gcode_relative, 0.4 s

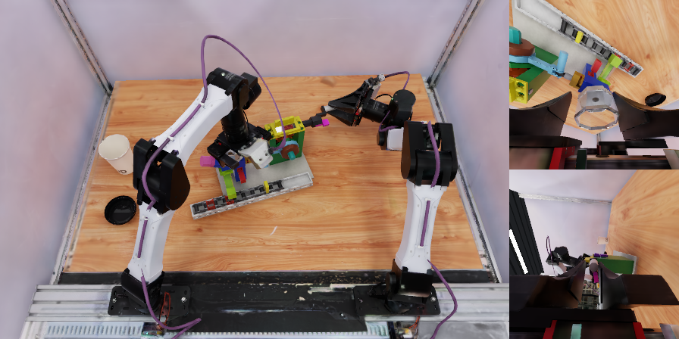R 512 -185 149, 44 90 4, 6 1 -100, 25. L 353 90 145, -19 -14 -97, -72 69 4, 85. Camera -179 3 955, 51 4 -86, 1 -100 -4

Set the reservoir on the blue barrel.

T1 G91 G1 X0.0 Y0.0 Z0.0 A0.0 B0.0 C0.0 S24.0
T2 G91 G1 X-0.9 Y-1.5 Z-2.2 A-0.1 B0.1 C-0.5 S85.4
